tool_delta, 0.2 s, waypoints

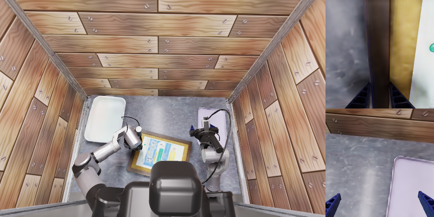R 257 1045 375, -9 58 81, 99 -3 13, 103. L -175 1231 262, -4 100 0, 97 4 -24, 26. Camera 1270, 2 91 42, 100 -2 0

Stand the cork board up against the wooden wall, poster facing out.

L530501495500502512474
